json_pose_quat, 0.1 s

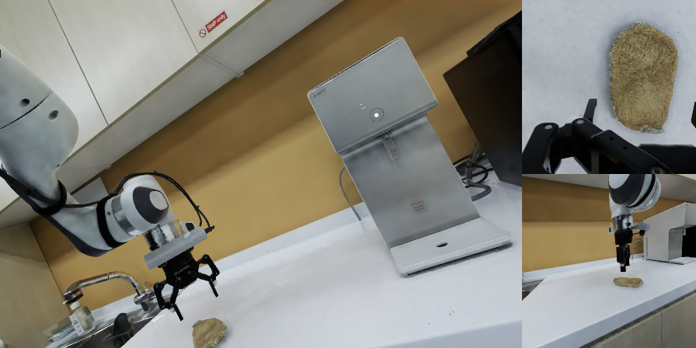R 525 193 69, 0 -1 -100, -72 70 -1, 88. Camera 38 -295 271, 93 37 3, 34 -83 -45
{"arm": {"position": [0.525, 0.193, 0.069], "rotation": [0.004, 0.389, -0.921, 0.005], "gripper": 0.088}}

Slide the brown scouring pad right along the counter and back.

{"arm": {"position": [0.516, 0.193, 0.131], "rotation": [0.001, 0.391, -0.920, -0.002]}}
